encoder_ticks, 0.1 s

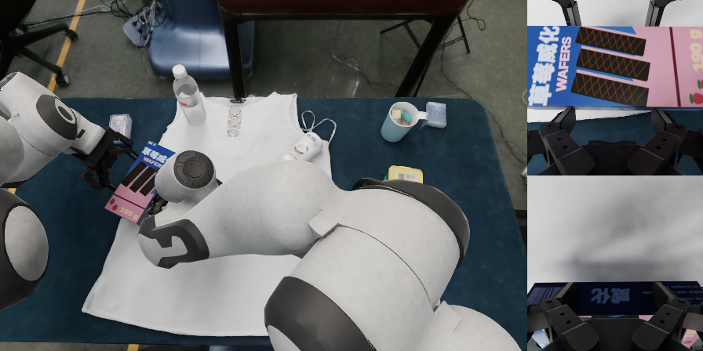R joints 25 34 22 -121 7 179 103, 458 246 74, 19 44 -88, -91 41 1, 85. L joints 3 23 15 -120 -28 122 106, 501 347 86, -17 -37 -91, -91 40 0, 85. Camera 173 -27 878, 38 2 -92, 1 -100 -1
2331,2431,2298,667,2126,4088,3220,85,2086,2312,2216,687,1729,3435,3254,85

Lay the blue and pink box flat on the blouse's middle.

2231,2408,2379,604,2127,4114,3165,85,2063,2269,2200,614,1704,3471,3223,85
